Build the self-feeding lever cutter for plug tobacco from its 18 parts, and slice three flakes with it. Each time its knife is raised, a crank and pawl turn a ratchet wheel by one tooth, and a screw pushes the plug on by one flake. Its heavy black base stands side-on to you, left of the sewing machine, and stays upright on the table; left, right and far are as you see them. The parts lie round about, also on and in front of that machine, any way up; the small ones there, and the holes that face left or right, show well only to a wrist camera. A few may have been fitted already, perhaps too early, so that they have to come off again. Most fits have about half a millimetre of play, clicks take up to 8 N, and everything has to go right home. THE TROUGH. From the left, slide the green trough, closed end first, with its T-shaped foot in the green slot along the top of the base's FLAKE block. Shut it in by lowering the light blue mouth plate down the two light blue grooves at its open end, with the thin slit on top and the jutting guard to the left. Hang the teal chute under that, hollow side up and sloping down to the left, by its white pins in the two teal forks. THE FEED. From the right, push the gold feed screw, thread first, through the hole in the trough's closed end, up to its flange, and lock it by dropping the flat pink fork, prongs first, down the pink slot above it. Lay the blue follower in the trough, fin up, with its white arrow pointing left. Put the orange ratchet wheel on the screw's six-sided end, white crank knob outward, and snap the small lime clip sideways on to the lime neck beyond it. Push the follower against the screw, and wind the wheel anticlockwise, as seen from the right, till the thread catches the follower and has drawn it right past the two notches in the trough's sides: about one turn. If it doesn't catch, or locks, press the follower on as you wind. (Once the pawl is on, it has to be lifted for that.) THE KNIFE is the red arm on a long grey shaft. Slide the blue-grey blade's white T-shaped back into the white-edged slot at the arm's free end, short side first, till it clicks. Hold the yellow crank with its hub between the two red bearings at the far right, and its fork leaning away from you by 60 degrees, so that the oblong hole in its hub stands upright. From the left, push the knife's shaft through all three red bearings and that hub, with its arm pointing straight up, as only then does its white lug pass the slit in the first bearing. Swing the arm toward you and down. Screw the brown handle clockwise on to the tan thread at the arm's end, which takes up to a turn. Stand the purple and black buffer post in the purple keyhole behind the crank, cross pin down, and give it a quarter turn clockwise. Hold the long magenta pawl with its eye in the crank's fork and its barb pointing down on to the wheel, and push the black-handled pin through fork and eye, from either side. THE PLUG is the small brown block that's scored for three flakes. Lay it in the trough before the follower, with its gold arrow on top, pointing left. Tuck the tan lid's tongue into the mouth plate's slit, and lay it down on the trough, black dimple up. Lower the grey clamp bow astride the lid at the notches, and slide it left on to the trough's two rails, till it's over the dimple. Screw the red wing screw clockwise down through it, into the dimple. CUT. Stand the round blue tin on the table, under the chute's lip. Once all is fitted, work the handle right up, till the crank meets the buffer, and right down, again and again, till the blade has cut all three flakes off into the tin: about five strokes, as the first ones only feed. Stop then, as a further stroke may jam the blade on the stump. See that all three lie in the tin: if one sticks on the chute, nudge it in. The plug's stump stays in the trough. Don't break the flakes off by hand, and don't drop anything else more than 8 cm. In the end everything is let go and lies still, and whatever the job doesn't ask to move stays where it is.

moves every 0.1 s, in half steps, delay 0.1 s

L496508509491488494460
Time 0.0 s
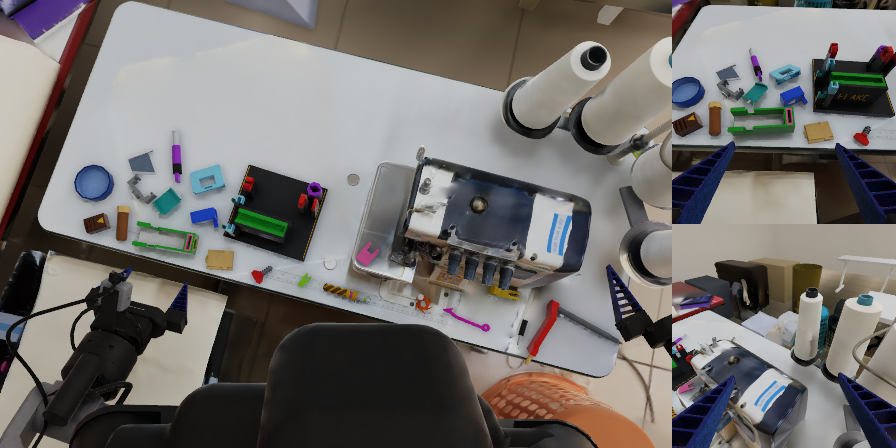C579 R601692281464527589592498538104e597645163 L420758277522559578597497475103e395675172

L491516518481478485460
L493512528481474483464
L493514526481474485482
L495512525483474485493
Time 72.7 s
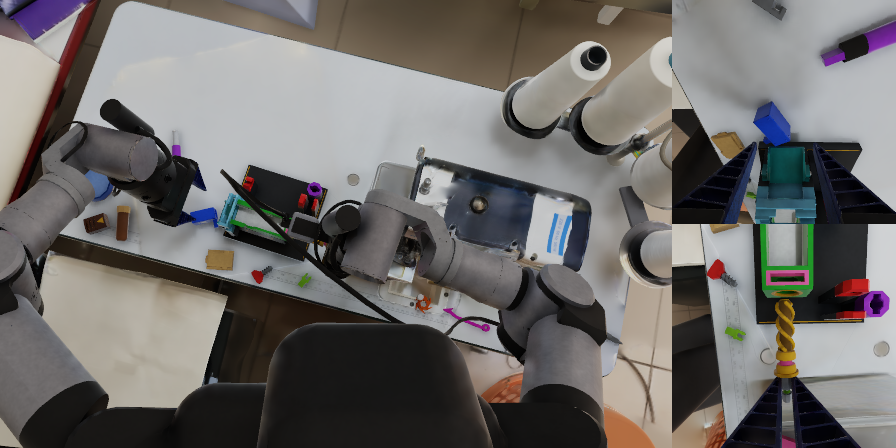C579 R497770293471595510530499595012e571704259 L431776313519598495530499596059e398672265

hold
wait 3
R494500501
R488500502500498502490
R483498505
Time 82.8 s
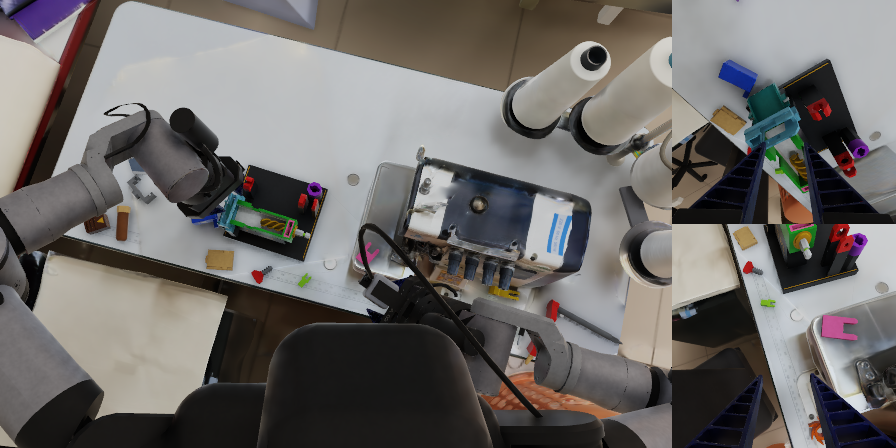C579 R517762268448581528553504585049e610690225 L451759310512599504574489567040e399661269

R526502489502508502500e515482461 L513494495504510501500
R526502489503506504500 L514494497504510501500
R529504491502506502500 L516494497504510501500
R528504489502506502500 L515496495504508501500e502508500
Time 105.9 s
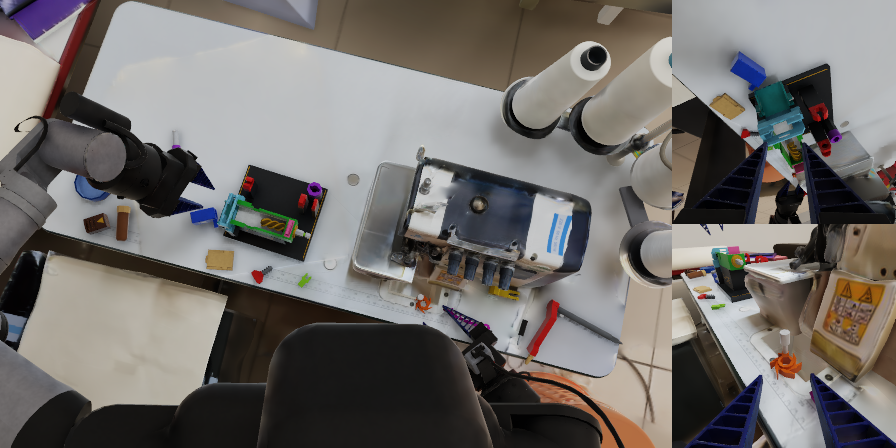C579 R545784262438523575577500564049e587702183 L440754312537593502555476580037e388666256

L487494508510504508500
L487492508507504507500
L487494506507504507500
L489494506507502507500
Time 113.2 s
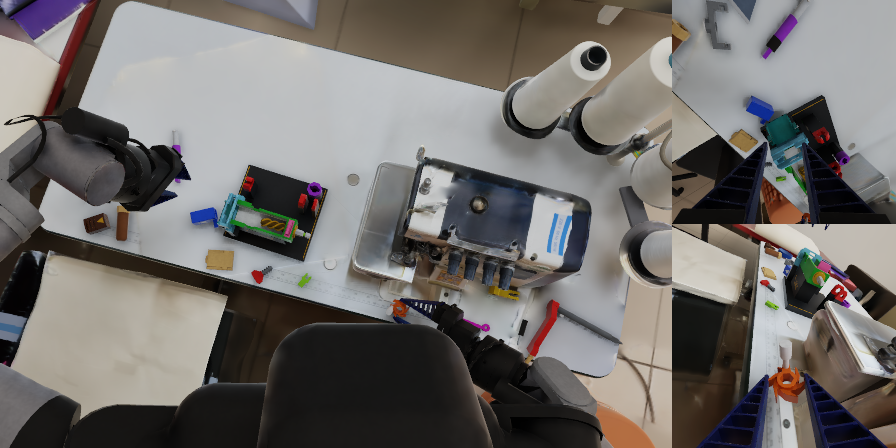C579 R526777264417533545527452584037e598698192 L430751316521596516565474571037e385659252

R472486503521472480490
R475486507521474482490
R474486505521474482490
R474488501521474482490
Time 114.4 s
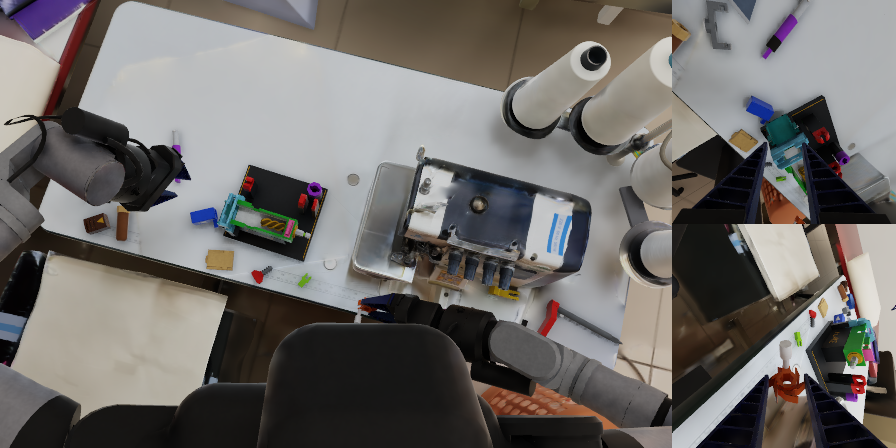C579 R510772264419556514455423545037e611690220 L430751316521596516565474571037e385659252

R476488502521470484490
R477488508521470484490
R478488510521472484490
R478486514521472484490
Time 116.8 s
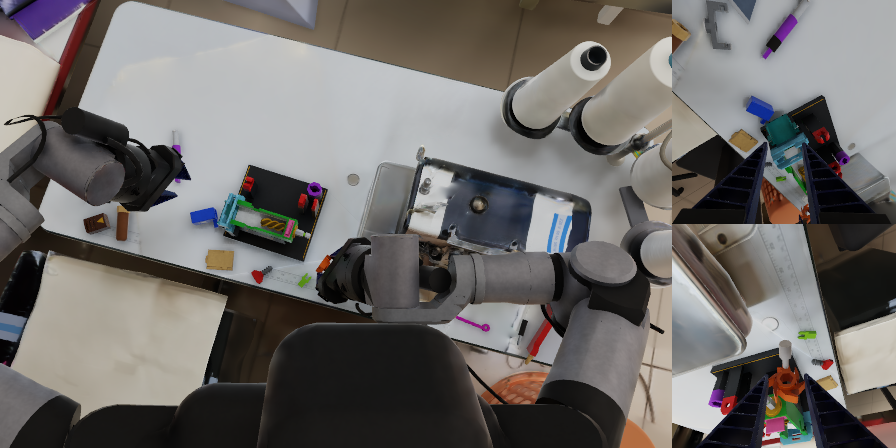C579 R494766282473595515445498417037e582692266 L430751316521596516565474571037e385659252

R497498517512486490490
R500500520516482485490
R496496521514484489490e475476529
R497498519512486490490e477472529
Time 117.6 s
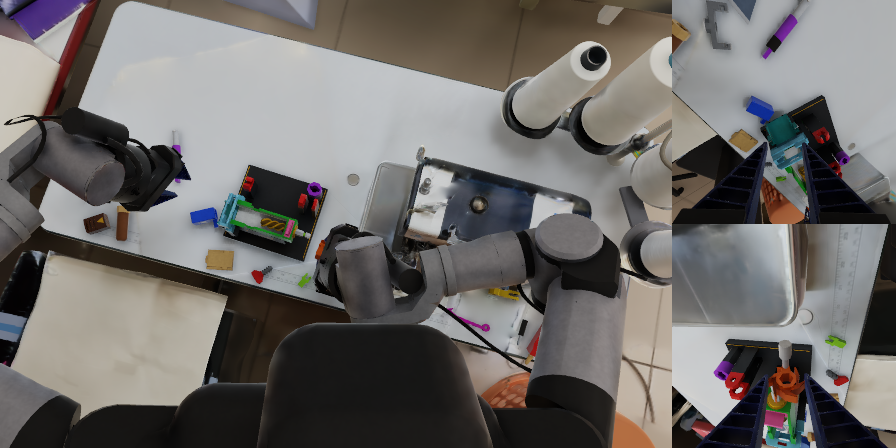C579 R493766290485594530467523409037e572686274 L430751316521596516565474571037e385659252

R496504511e487478517
R497504515504498497490
R496504511
R494504509
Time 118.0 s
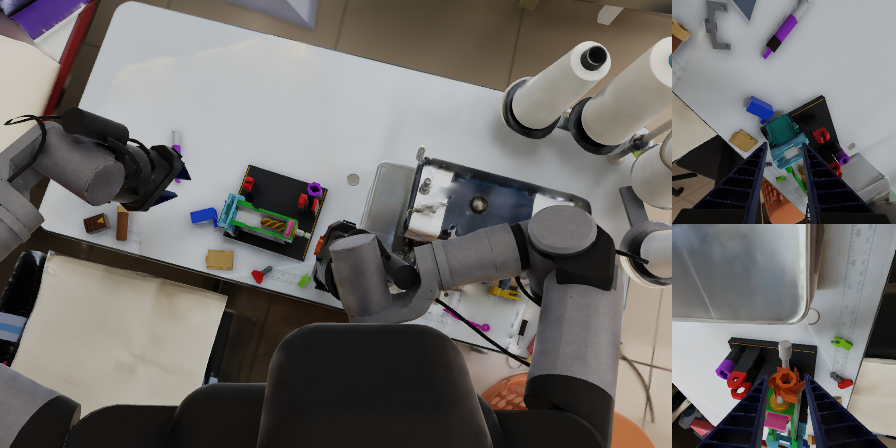C579 R492767291486594530468525409037e570684276 L430751316521596516565474571037e385659252

R496504511
R496502509502498500490e490484512
R495502507e488480512
R495502507
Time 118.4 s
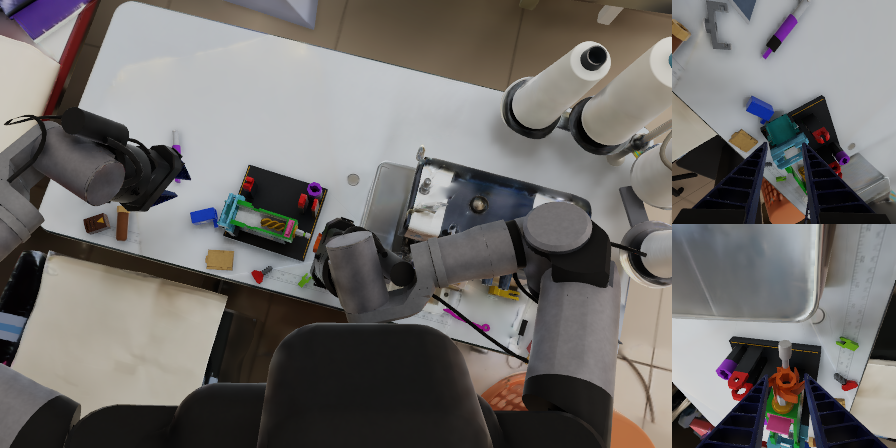C579 R491768293486594531469526409037e569682277 L430751316521596516565474571037e385659252

R497502507
R497502507502498500490
R495502505
R495500505
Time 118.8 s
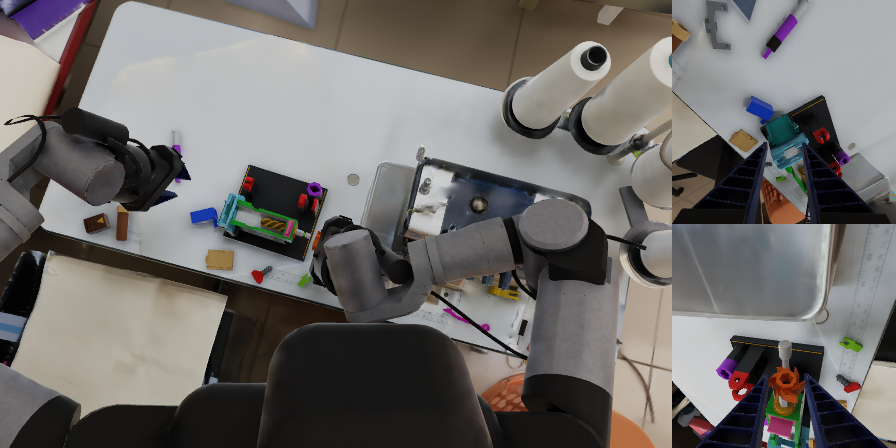C579 R491769294486594532470527408037e567681278 L430751316521596516565474571037e385659252

R495500507e489486508
R495500507502500498490e488484510
R498502509
R497502507
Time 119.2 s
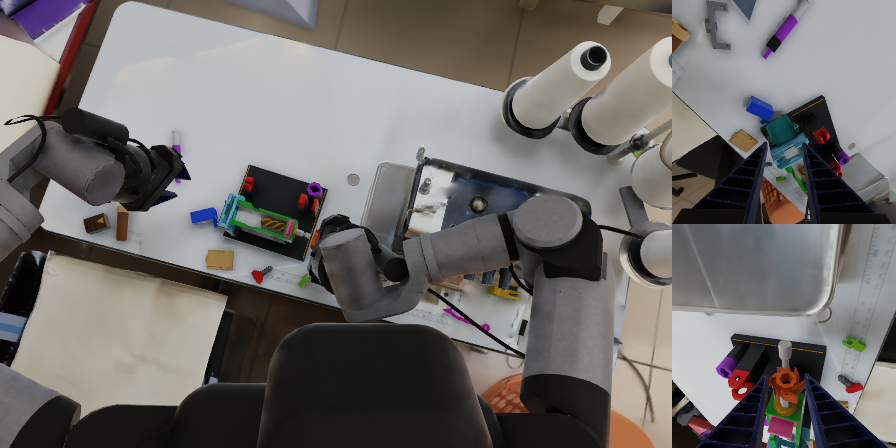C579 R490769295487594532470528409037e566680279 L430751316521596516565474571037e385659252

R497502507
R497500505
hold
hold
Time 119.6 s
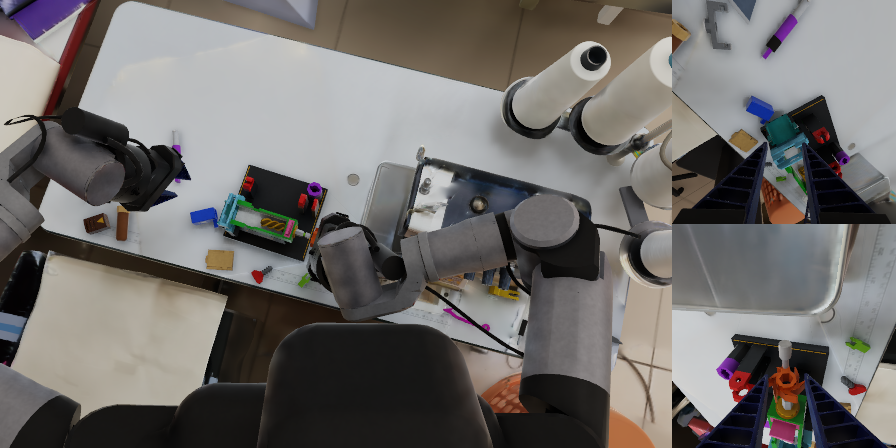C579 R490770295487594532470528409037e565680279 L430751316521596516565474571037e385659252

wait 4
R494500501500498502490
R490500502
R491500504
R487500505
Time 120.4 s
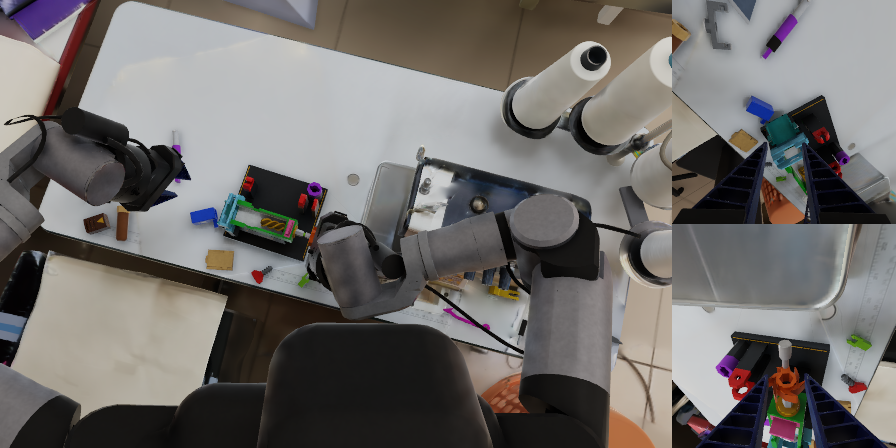C579 R489770296486594533471528408037e564680279 L430751316521596516565474571037e385659252

R485500505
R487498505
R490498502
R490498502
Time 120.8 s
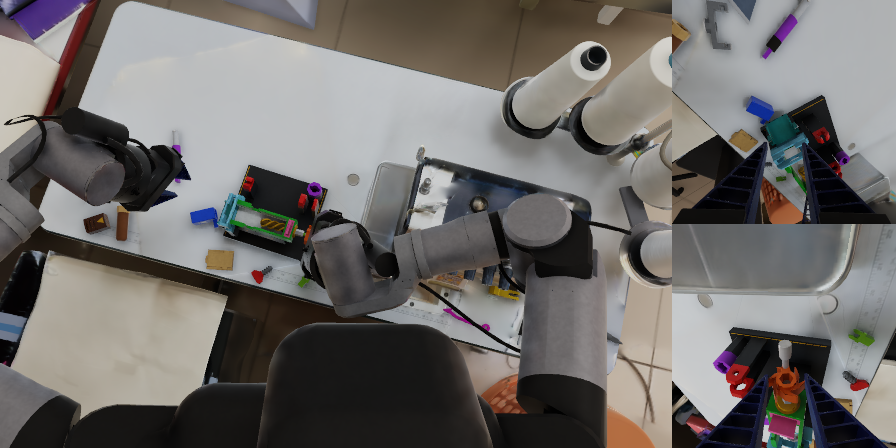C579 R487770297486594532471528408037e563680279 L430751316521596516565474571037e385659252

R490498502
R491498504
R492500501
R492500501
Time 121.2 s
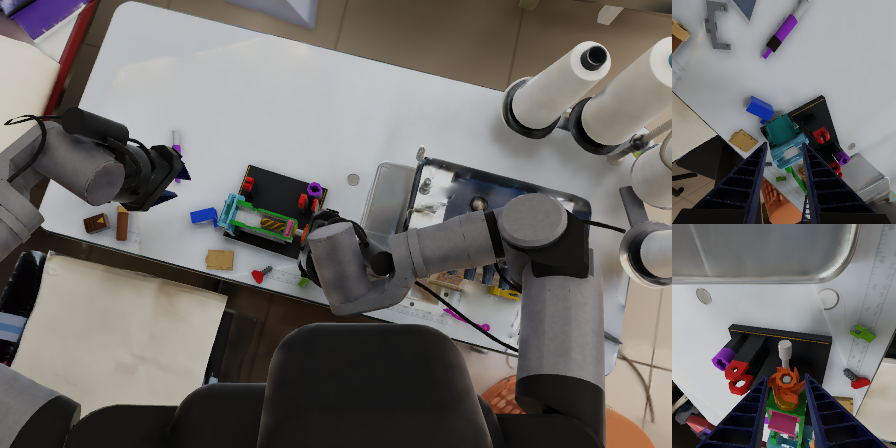C579 R486770297487594533471528408037e561680279 L430751316521596516565474571037e385659252

R492498501
R493498503
R491498504
R489498504
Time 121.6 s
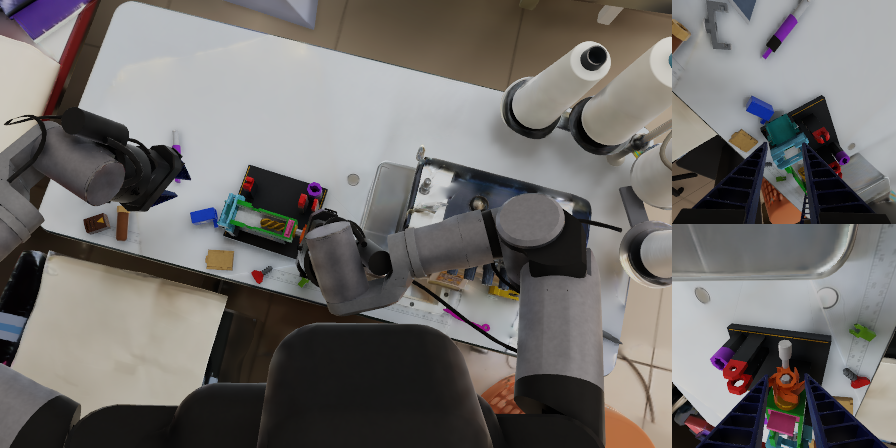C579 R485770297487594532471527408037e560681279 L430751316521596516565474571037e385659252

R487498505
R487496505
R485496505e491490506
R491498504e491490506
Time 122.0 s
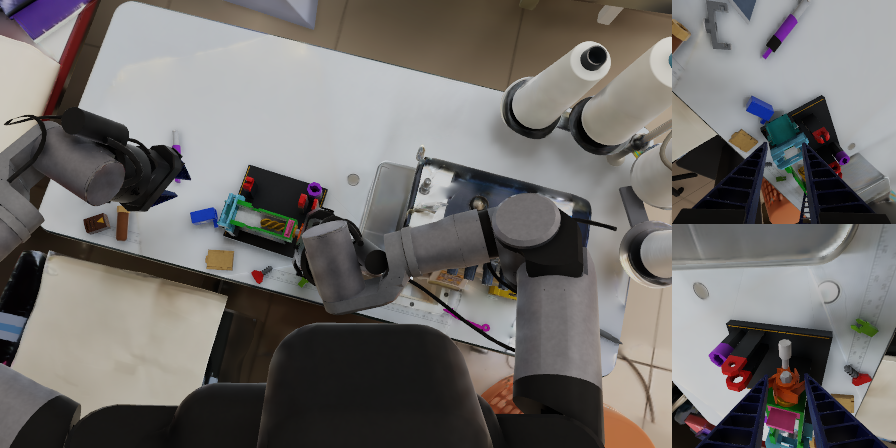C579 R484770297487594532471527408037e559681280 L430751316521596516565474571037e385659252

R491498504
R492498501
R492498501
R493498503
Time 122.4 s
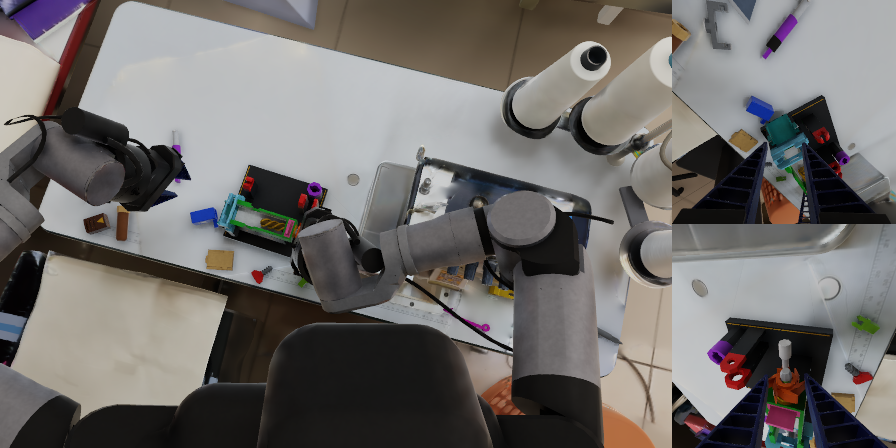C579 R483770298487594532471527408037e558680280 L430751316521596516565474571037e385659252

R494498503
R496498501
R496498501
R496498501
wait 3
R498498500500500502514
R498498500500500502513
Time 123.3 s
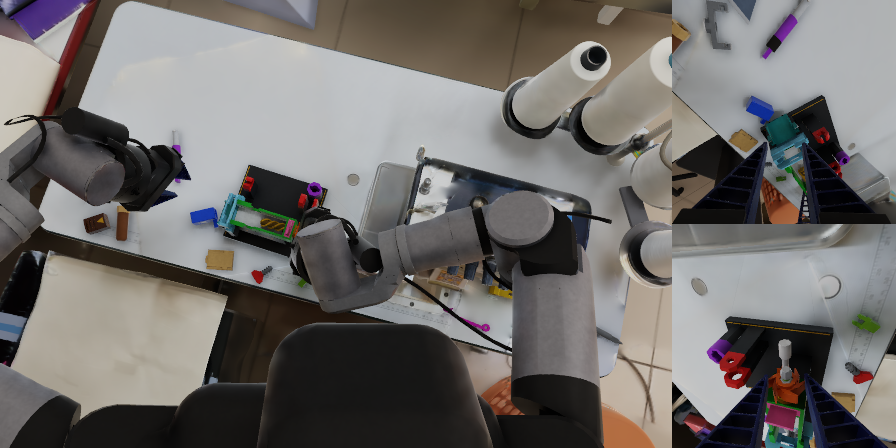C579 R482770298487594532471528408038e557680280 L430751316521596516565474571037e385659252

R498498500500500502511
R506504499
R506504499
R504502499
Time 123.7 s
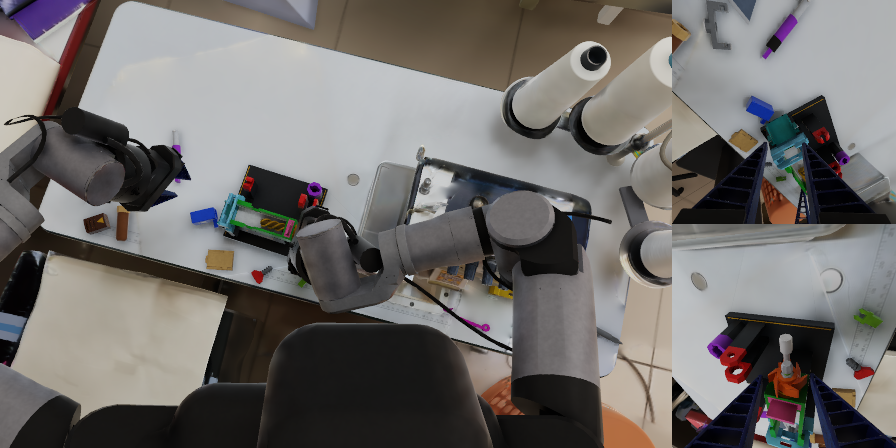C579 R482769298485593533471528408049e558679280 L430751316521596516565474571037e385659252

R504502497
R505490495
R506480491
R503482495
R501478496
R503474493
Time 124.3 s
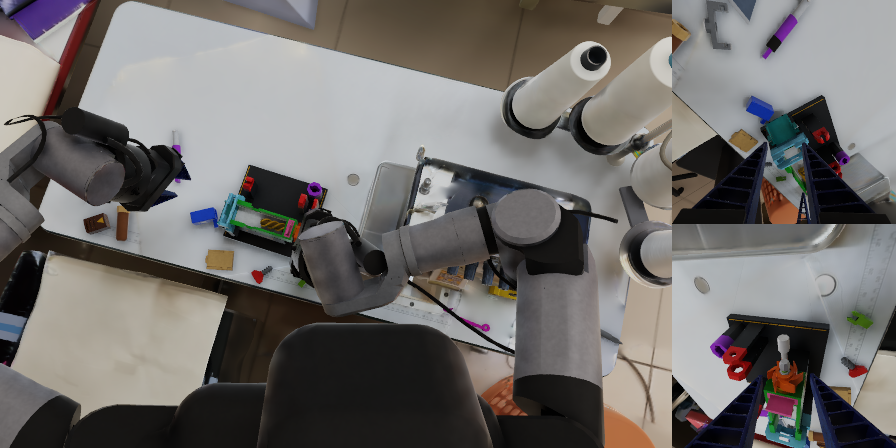C579 R483766296486594532471527408049e559678281 L430751316521596516565474571037e385659252

R499478496
R500490500
R500496502e497490505
R498496502e495490505
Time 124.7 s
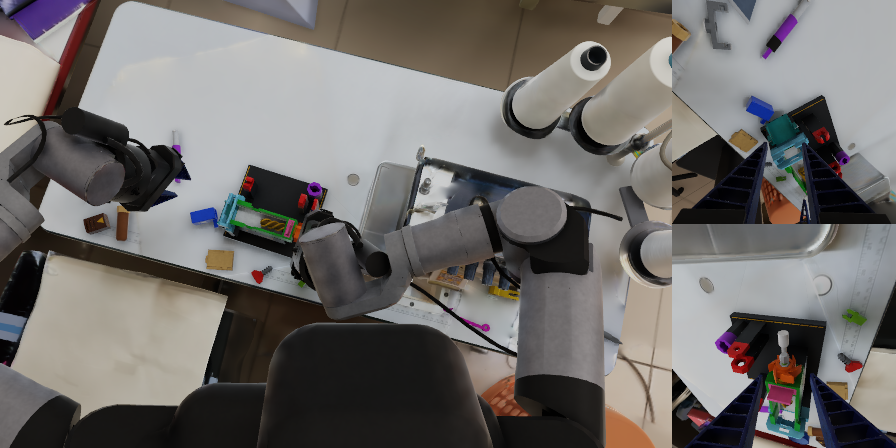C579 R483764296486593532470527408049e560677281 L430751316521596516565474571037e385659252

hold
hold
hold
R499500494496504503500e502502500
R496498476486520511500e513516494
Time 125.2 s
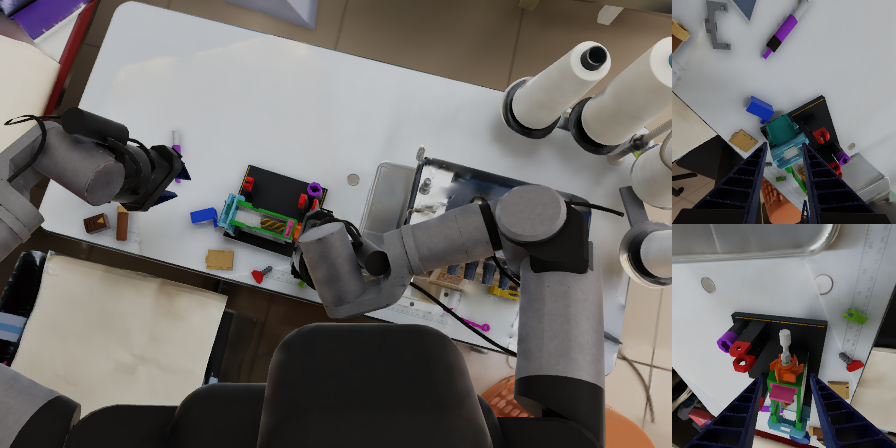C579 R483764296485594532470527409049e561677281 L430751316521596516565474571037e385659252

R492492455469540520500e529532482
R491486441454556529500e544546474
R493476438445568533500e556554463
R499466441441576533500e562558452
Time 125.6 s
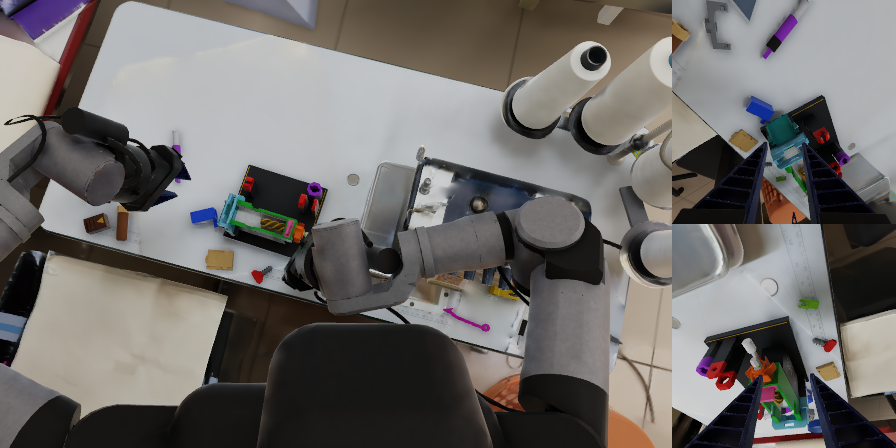C579 R482761284476597510435491425049e568684276 L430751316521596516565474571037e385659252

R505456452439582532500e565556443
R515454463438580528500e563552435
R526454475441576523500e561544432
R534458484446568518500e557536433
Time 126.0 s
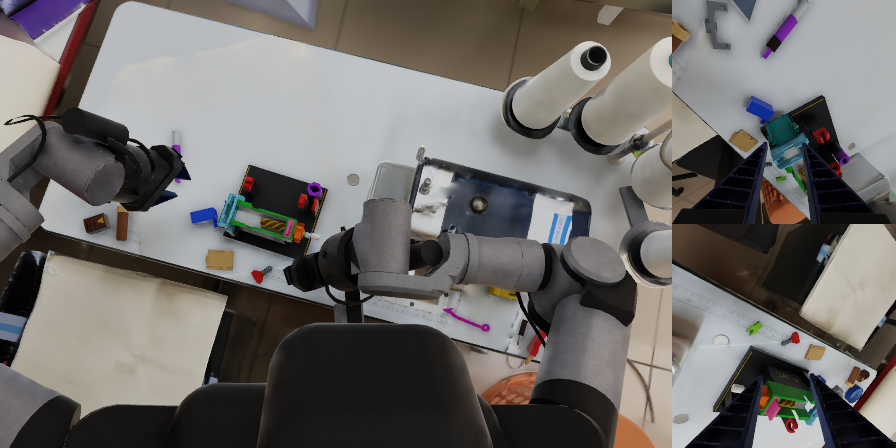C579 R484752275456589488412454485049e580694264 L430751316521596516565474571037e385659252

R535464491458556514500e548526440
R530474496469542510500e536516453
R520486496481526506500e523508471
R508494499492510501500e510504488
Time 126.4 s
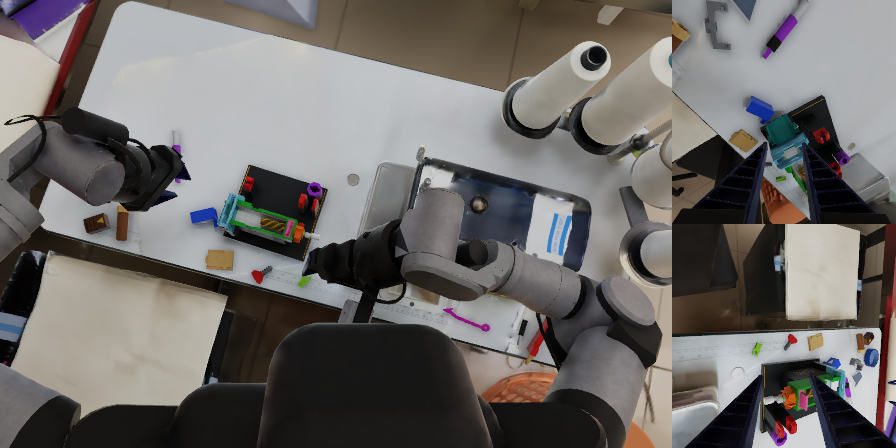C579 R490746274445581483417449524049e588699255 L430751316521596516565474571037e385659252

hold
hold
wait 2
R497500496496504503500e505502493
R496504489489514508500e512508477
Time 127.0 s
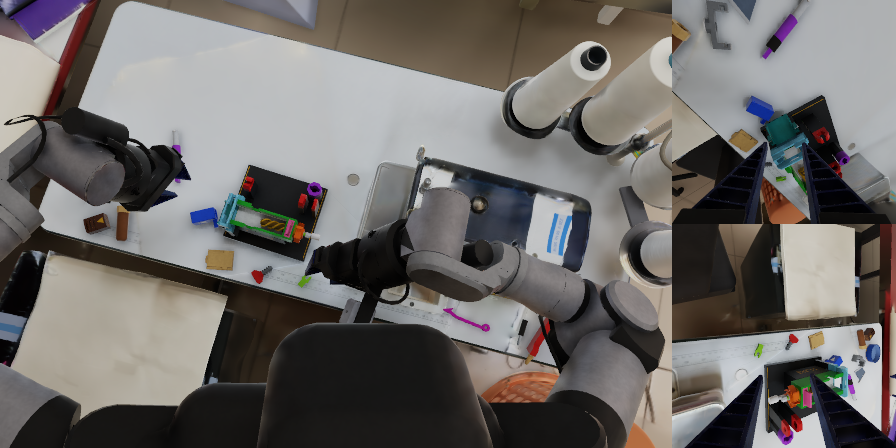C579 R490746274444581483418449525049e589699253 L430751316521596516565474571037e385659252

R496506480478530514500e522514455
R497508472467544518500e530518433
R498508468457554522500e536518418
R504506465451560523500e539512403
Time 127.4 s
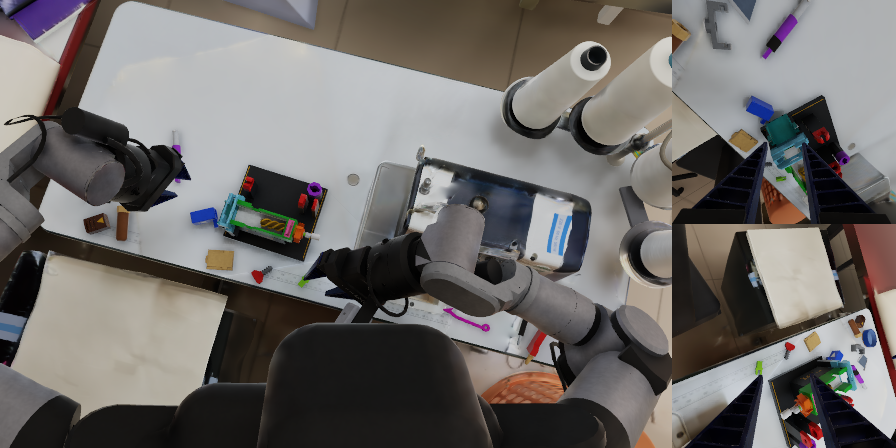C579 R489747269429568485438449559049e594702240 L430751316521596516565474571037e385659252

R512504467448566524500e539504393
R517502470444570525500e538494387
R525502473443570523500e534484386
R532500478445566522500e529474393
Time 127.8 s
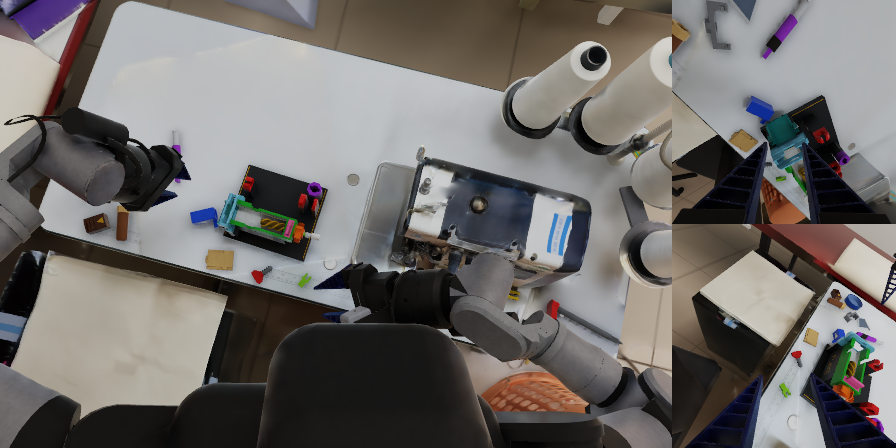C579 R492747264414551501486474596049e601701219 L430751316521596516565474571037e385659252

R535498481449562520500e523468402
R538500485454556517500e517464415
R534498488464544515500e513466430
R529500491474534511500e509472450
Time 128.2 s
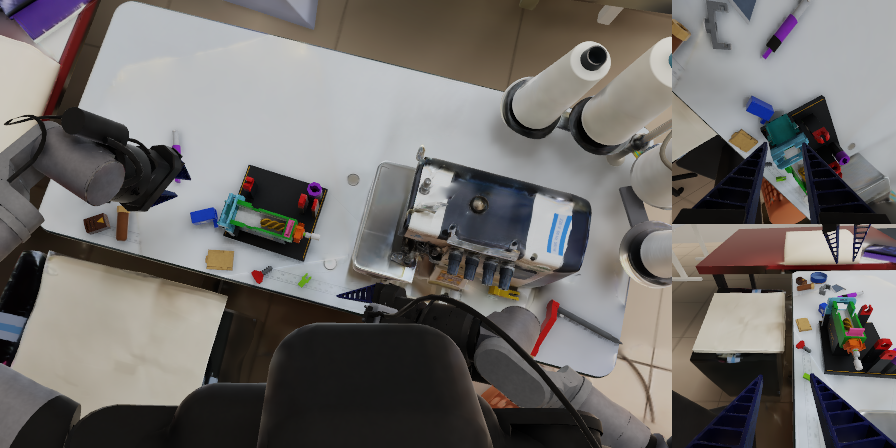C579 R499746261412543521527508596049e605696202 L430751316521596516565474571037e385659252

R517500495485520505500e505482471
R507502495494508501500e502492489
hold
hold
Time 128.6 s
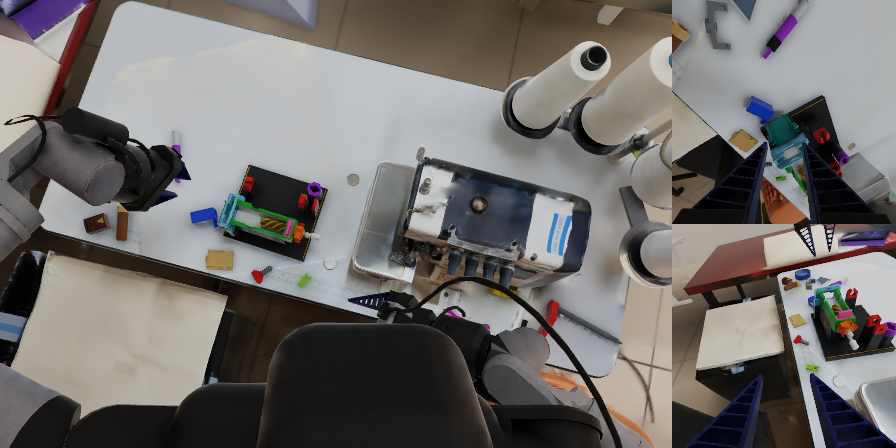C579 R501746260413542526535515592049e606693197 L430751316521596516565474571037e385659252

hold
hold
R500500500494504503500e500500498
R498498500478516512500e493502483
R500498500458534526500e481504463
